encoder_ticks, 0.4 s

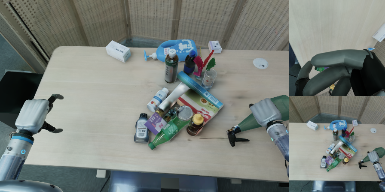R joints 29 -82 -3 -78 -64 62 -60, 403 -384 68, 6 -10 -99, 88 48 1, 74, tips -47 78 125, -59 140 132, -60 81 85, -70 68 75, -75 71 47. L joints -2 -58 -1 -105 89 88 8, 285 386 242, 40 -37 -84, 91 11 39, 99, tips -9 65 137, 0 155 137, 8 93 80, 28 73 79, 49 83 86. Camera 26 26 850, 50 10 -86, 9 -99 -6
2378,1113,2010,1162,1319,2753,1366,74,-47,78,125,-59,140,132,-60,81,85,-70,68,75,-75,71,47,2030,1392,2038,850,3061,3046,2136,99,-9,65,137,0,155,137,8,93,80,28,73,79,49,83,86

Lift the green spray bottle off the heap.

2372,1083,2005,1207,1308,2749,1382,52,-47,77,125,-59,140,132,-60,81,85,-70,68,75,-75,71,47,2030,1392,2038,850,3061,3046,2136,99,-9,65,137,0,155,137,8,93,80,28,73,79,49,83,86
